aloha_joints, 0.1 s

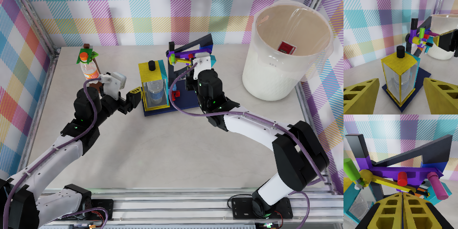R joints 36 90 55 23 23 5, 431 -80 249, 96 21 -19, 21 -98 0, 0. L joints -21 64 37 17 12 2, 347 134 258, 82 -54 -18, -55 -83 1, 62. Camera -166 -6 948, 50 1 -87, -1 -100 -1
[-0.374, 1.111, 0.647, 0.293, 0.212, 0.036, 0.67, 0.623, 1.570, 0.968, 0.399, 0.394, 0.091, 0.00]

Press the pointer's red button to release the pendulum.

[-0.374, 1.111, 0.647, 0.293, 0.213, 0.037, 0.68, 0.617, 1.610, 1.011, 0.402, 0.405, 0.100, 0.00]
